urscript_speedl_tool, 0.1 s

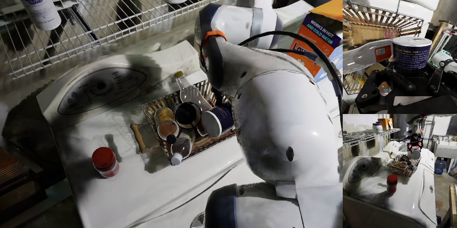R 173 604 415, -6 93 -37, 56 -27 -78, 81. Camera 773, 0 83 56, 100 0 0

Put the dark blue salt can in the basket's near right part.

speedl(in_tool([0.066, -0.004, 0.115, -0.04, -0.09, 0.02]), a=5)
rq_move(129)
